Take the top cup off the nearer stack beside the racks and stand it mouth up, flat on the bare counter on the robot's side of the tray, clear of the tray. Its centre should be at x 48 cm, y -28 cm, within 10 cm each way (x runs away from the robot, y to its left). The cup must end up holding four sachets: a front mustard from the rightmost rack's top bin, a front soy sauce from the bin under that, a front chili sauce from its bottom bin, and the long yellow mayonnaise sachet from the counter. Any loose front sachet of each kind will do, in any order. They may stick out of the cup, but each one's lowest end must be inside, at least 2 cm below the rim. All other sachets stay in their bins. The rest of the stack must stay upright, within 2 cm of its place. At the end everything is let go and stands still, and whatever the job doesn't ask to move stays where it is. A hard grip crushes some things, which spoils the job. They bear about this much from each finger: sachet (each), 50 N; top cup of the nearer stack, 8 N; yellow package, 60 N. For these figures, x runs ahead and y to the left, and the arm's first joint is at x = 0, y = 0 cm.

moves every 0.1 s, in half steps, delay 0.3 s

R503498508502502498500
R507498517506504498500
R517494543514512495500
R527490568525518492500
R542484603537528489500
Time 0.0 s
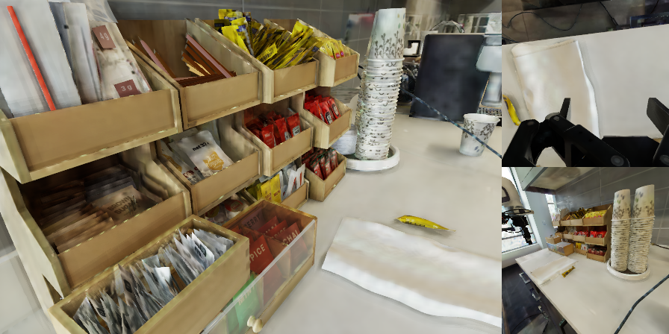C525 R566544315500600505432503427087e675452270

R553478624545536485500
R558472639551540486500
R562468643553542486500
R560464643555540486500
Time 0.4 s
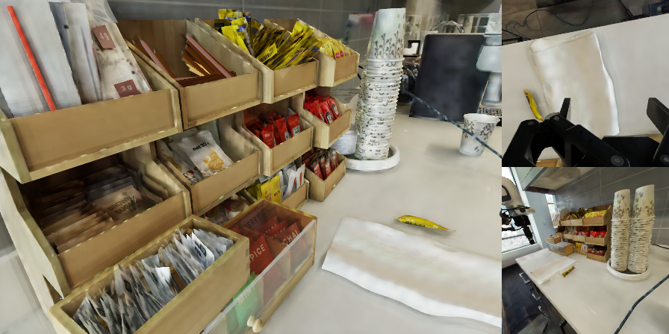C525 R570544327505598517426516435087e673452268

R555462645557540488500
R549460646561536492500
R543460646563534495500
R539462645564530499500
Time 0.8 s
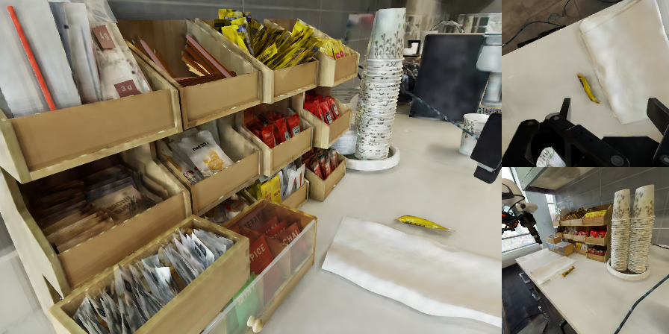C525 R580540348519590540417536457087e668452263

R537466645564528501500
R535466645566524505500
R533464645568520507500
R529462645572516509500
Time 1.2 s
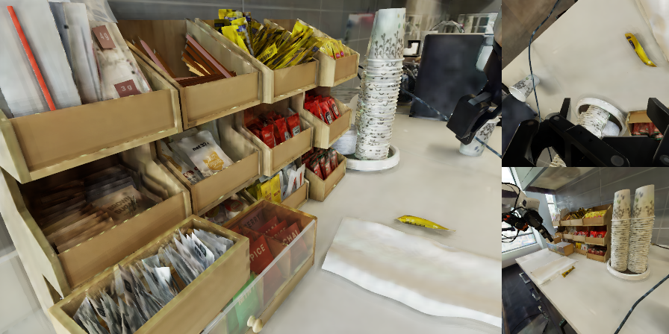C525 R588534370529573562413548485087e660453261

R527460644573514511500
R517458644573506517500
R507456643573498521500
R490452638570488525500
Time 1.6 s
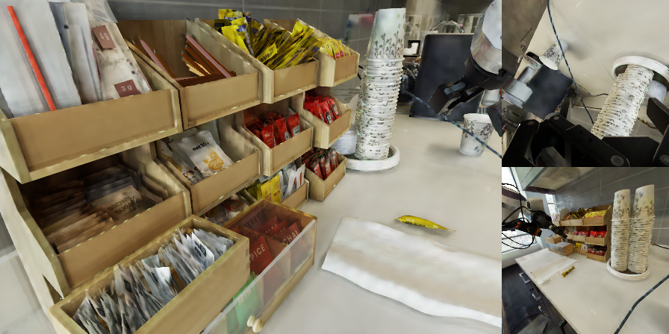C525 R594527394535543583412544514087e649452262

R474450634568478529500
R457450625564468533500
R449450617561462537500
R448454602554462534500
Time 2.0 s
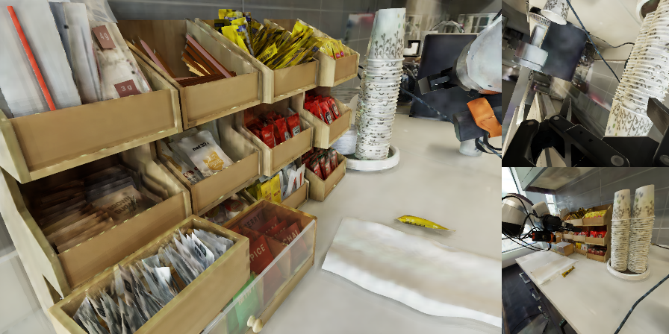C525 R596520411529516594408531523087e641451268

R447460590548462532500
R452468575538468527500
R457474563530472522500
R466480548521480518500
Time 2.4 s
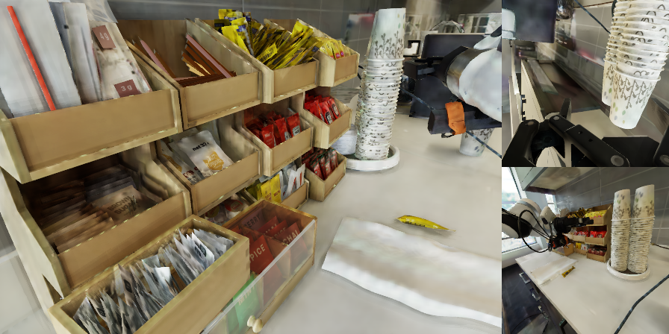C525 R591512427508487599401510510087e638449283

R473484536515484513500
R480486525509490509500
R485488515508494507500
R487488511506496504500
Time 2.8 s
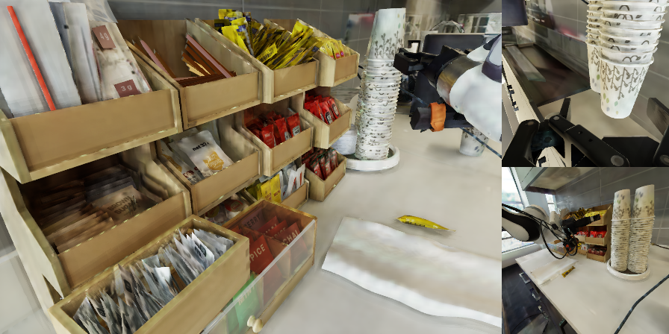C525 R588511433500477597400502501087e639449292

R489488507504496502500
R491490507
R491490507
R493492508
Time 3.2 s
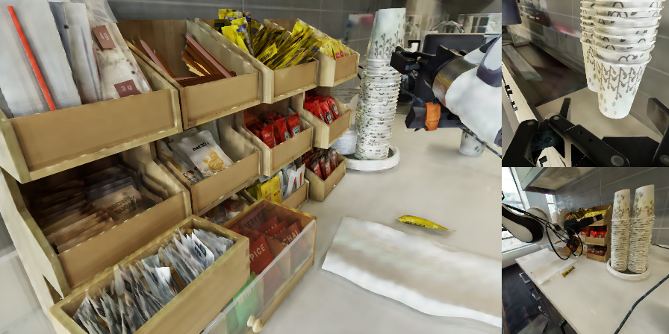C525 R587510434499476597400500500087e640449295

R496496506
R498498504
hold
hold
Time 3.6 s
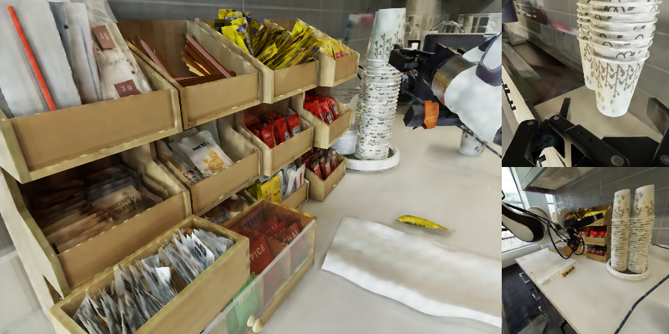C525 R586509435498474597400500498087e640449295

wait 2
R490488525
R480476551
R477472562500498500500
R474472578
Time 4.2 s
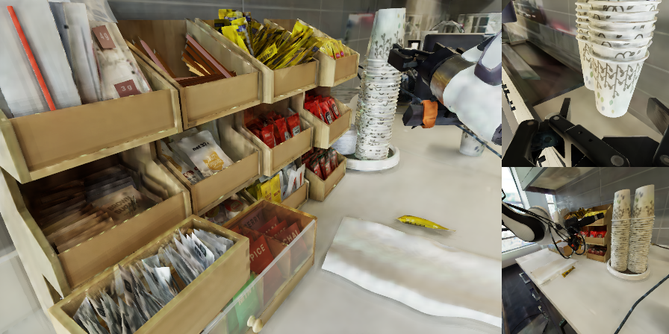C525 R585508436498474597400499498087e640449298

R472476586
R472480584494500496500
R478486581494500494500
R485494573492500493500
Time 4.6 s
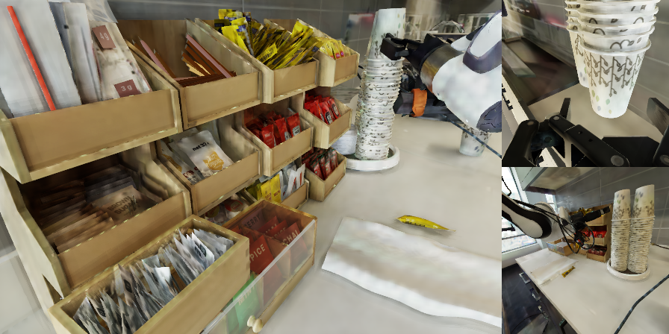C525 R582502445497471596400497496087e642450304

R490500555492500493500
R493504544492500493500
R491504535495500492500
R492504527495500492500
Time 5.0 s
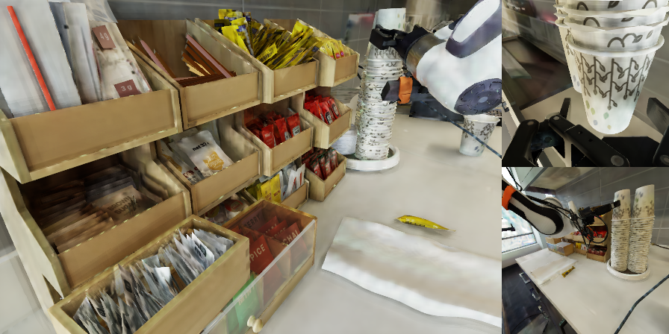C525 R581499453497472596400496496087e644451311

R492504521495500492500
R491506515495500492483
R491506509495500492483
R491506507495500492486
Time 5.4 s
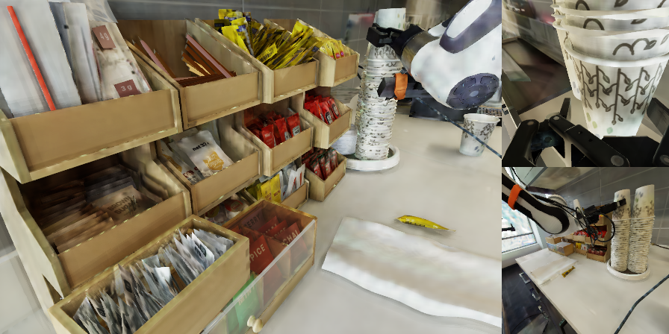C525 R580499457497472596400496496087e645452315

R492506505495500492500
R494506504495500492500
R496506504496500494500
R496504502
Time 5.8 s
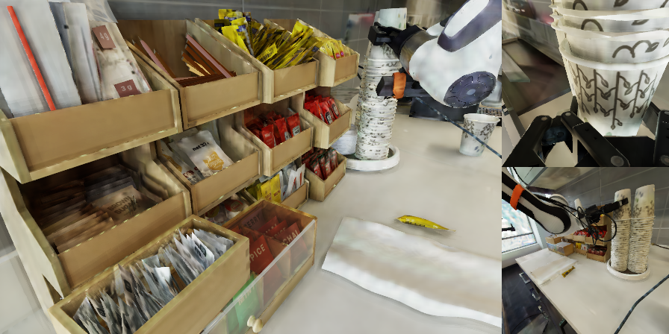C525 R580499458497473596400497496071e645453316

R496502500
R496502498
hold
hold
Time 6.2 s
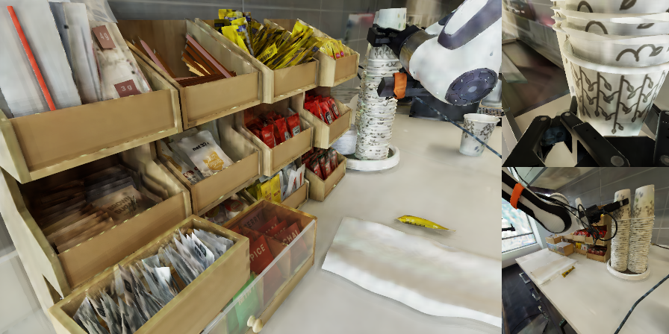C525 R580499459496474597400500496071e645453316

R502506500
R502512500
R502516500
R502518498
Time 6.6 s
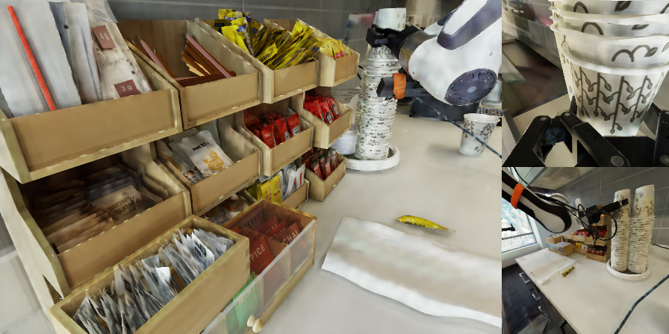C525 R579500459496474597400500496071e645453317

R500516498
R500516496
R500518496
R500520496
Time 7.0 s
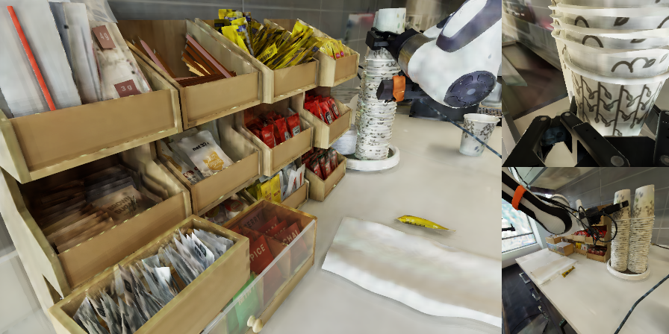C525 R579501459496475597400499496071e645453318

R500520496
R500518496
R500518496
R500518496
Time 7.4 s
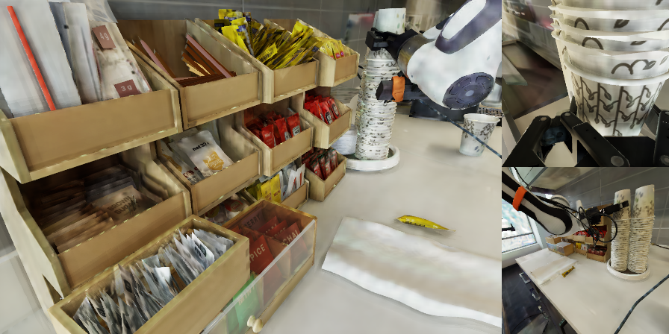C525 R579501459497474597400499496071e645453318

R500518496
R500518494
R500518494
R500518494
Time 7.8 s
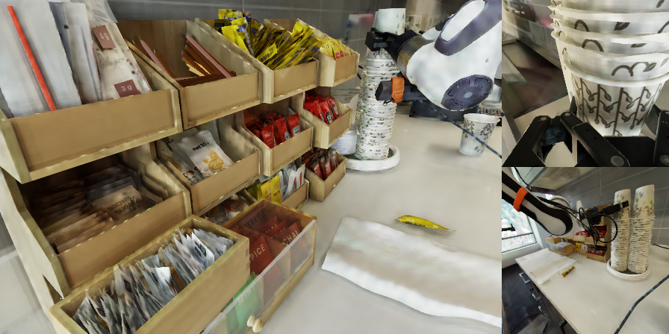C525 R579502459497473596400500497071e645454319

R500518494
R500516494
R500498494
R502480494
R502452494
R502424494
R504386494
R509352493
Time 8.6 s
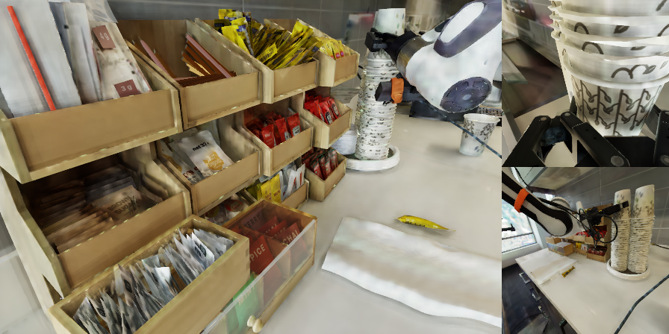C525 R579502459496473596400500496071e645453318

R509332489
R509326487
R509346485
R509366485
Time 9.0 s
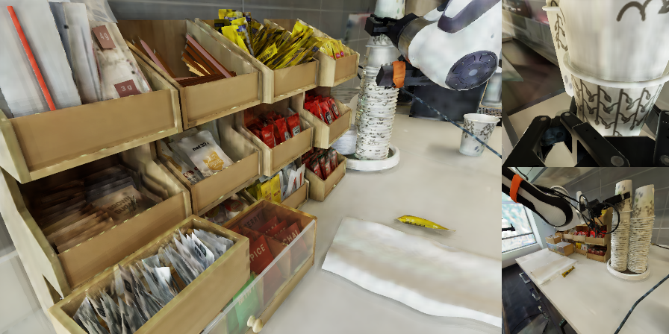C525 R578489460495475597400500495071e645452313

R518402477
R526428470
R548450447
R566462427
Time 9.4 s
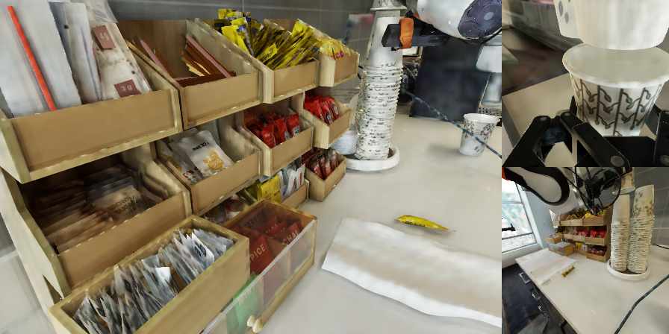C525 R578470460495474596400500495071e644450305

R590476398
R608486374502502502500
R602506369501508482500
R592522374499512462500
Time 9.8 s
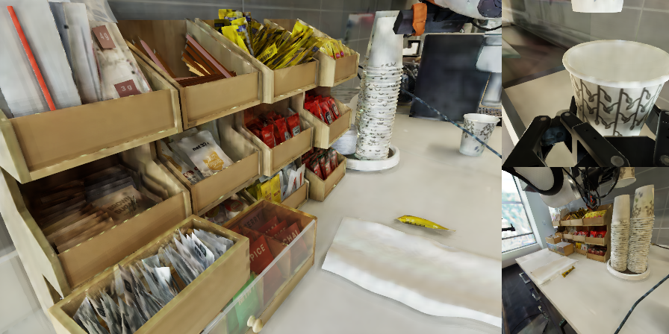C525 R584468456495476597400502495071e643449296

R572538393498516446500e488516369
R557548412495518431500e486518397
R545554429494520425500
R541556439494522423500
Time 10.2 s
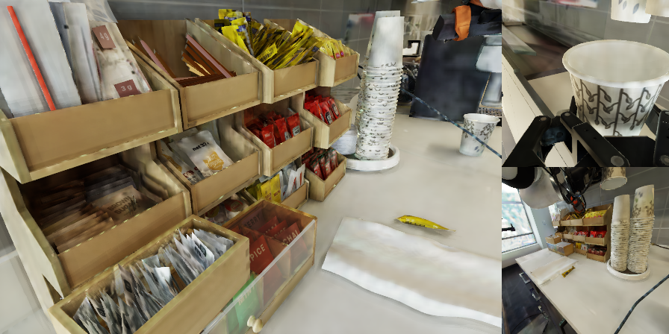C525 R597472443496479598401516499071e641449281

R538556447494522423500
R538556449494524421500
R538560453492522421500
R537560455492522421500e454526446
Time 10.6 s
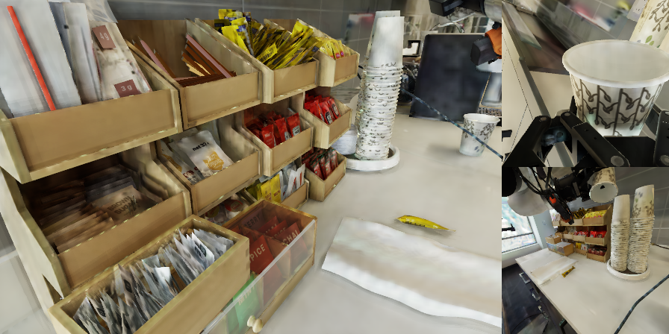C525 R601483436497485599415552505071e639450272

R535562460490522421500e453524454
R533566464490522421500
R530568472488520421500
R528570476488518421500
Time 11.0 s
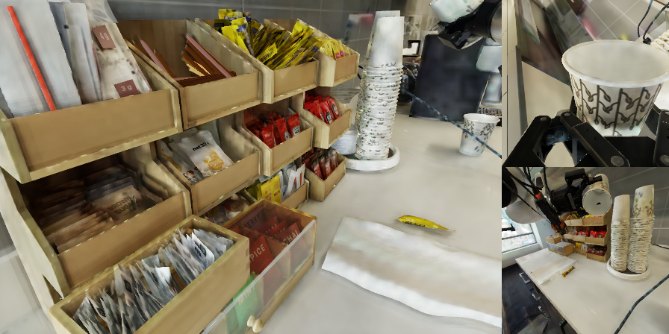C525 R605495431500491600443582507071e636452269

R525572482486516421500
R523576486486516421500
R521578490484514421500e453516507
R518580495482514420500e457512517
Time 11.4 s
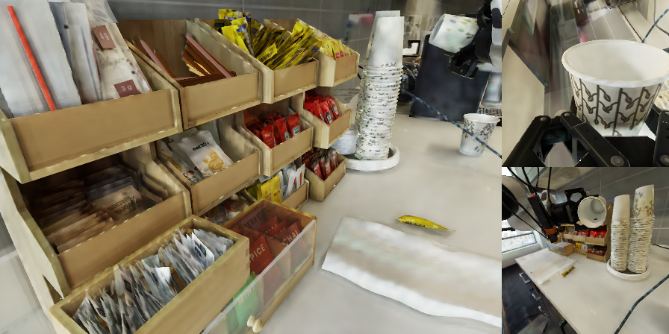C525 R606507429504498600480598503071e631453269

R518584499482512420500
R516588505480512422500
R515590509480512422500
R515592511480510422500
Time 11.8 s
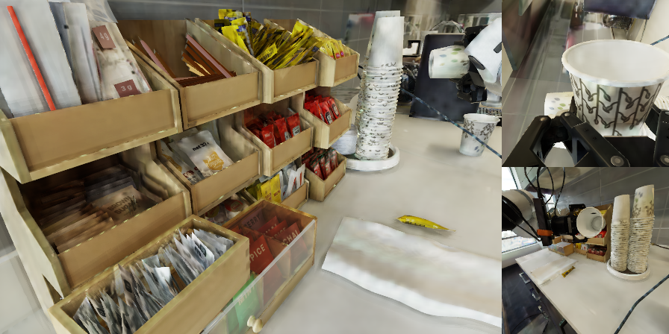C525 R607520427508505600521598494071e626454271

R513592515480508424500
R513594517478506424500e488496579
R513594519475506426500e497496588
R510594521473504428500
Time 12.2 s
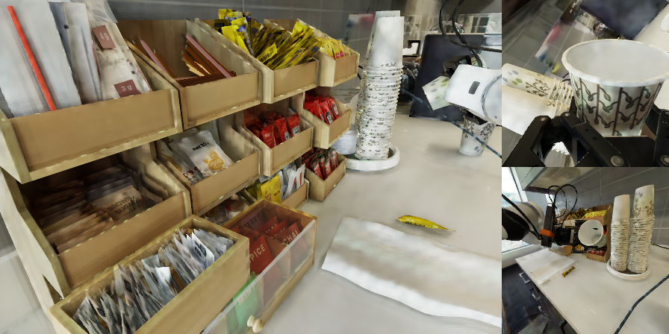C525 R607534427513511598558580483071e622455278

R508596521471504430500
R508596523469502430500
R510596521469502428500
R511598519469500428500
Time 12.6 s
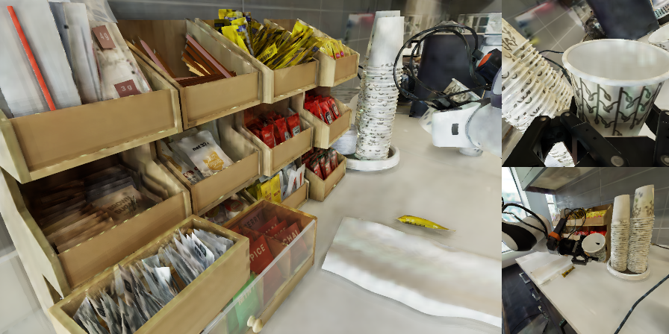C525 R607551429518519596586544475071e619456289

R511606515476500442500
R511616513483502455500
R515608511490504469500
R517598511495506482500
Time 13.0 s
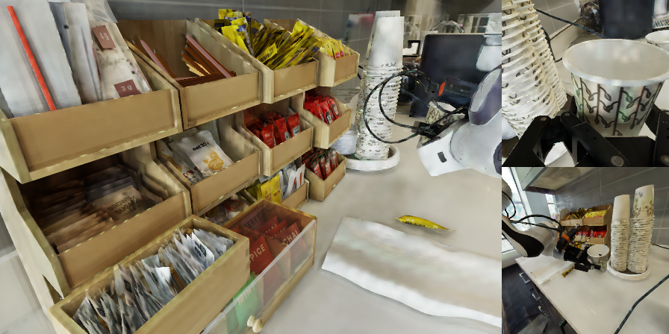C525 R607562430523525594595514473071e614459296

R517580511499506488500
R517566511500506496500e423570508
R519554511500508500500
R519548509500508502500
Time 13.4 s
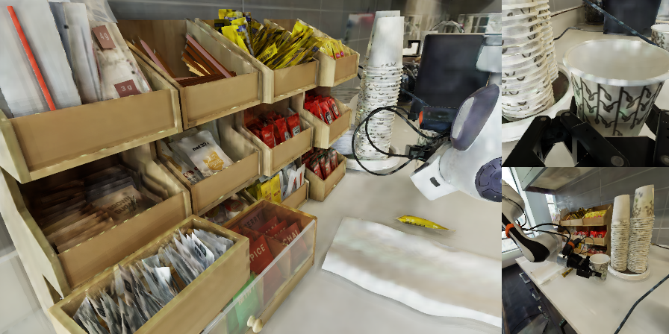C525 R606573430525526593597499475071e603467297

R519540509500508504500
R519536507500508504500
R521534508500508506500
R522532506500508506500
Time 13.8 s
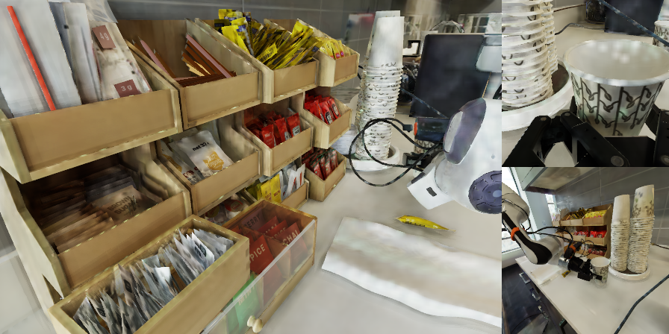C525 R606576431525525594597498475071e599470297

R522532506500508506500
R522532506500508504500
R518528505500508502500
R512520505
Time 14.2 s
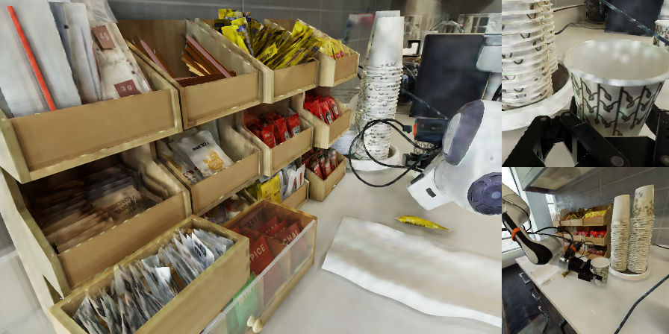C525 R606576431525525593597499475071e597472298

R504510504
hold
hold
R500494498
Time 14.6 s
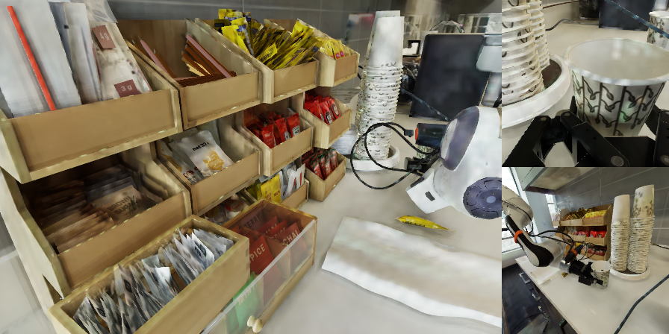C525 R609580431528526593596500471071e595474299

R500494498
R500494498
R500494498
R500494496
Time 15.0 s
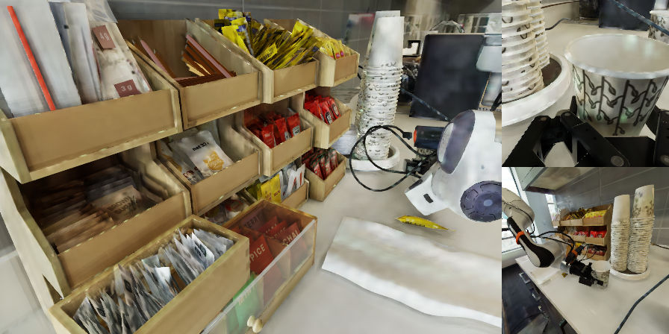C525 R608580432528525593596500471071e594475299

R500494496
R500494496
R500494496
R502496496
R502496496
R504498496
R504500496
R504500496
hold
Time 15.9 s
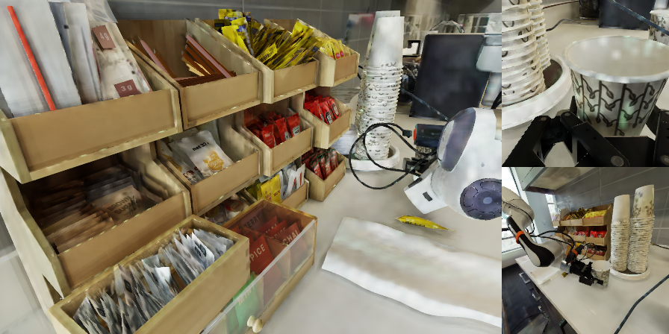C525 R608580432528526593596501471071e594475299

hold
hold
hold
hold
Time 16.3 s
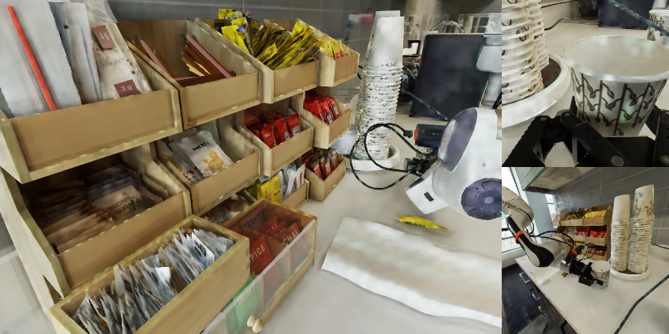C525 R609580431528526592596500471071e595475299

R498498500500500500516
R500498500500500500516
R500498500500500500514
hold
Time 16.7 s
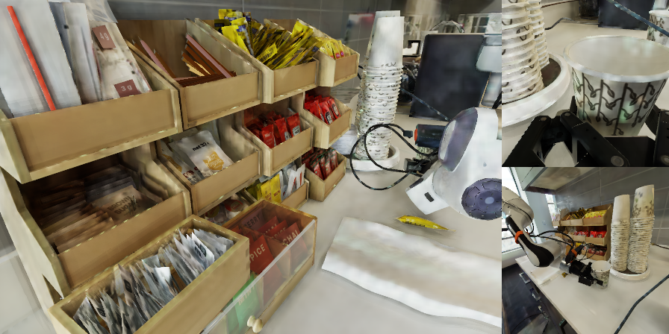C525 R609580431528526592596500471074e595474299

hold
hold
hold
hold
